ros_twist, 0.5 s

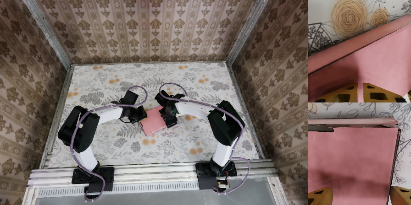R 275 -76 43, 14 8 -99, -91 -39 -16, 53. L 296 48 41, 15 -55 -82, 19 -80 57, 0. Camera -146 25 935, 52 -3 -86, -5 -100 1

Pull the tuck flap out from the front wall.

right_twist: {linear: {x: 0.000, y: 0.000, z: -0.001}, angular: {x: 0.00, y: 0.00, z: 0.00}}
right_gripper: {position: 0.060}
left_twist: {linear: {x: 0.000, y: 0.000, z: 0.000}, angular: {x: 0.00, y: 0.00, z: 0.00}}
left_gripper: {position: 0.000}
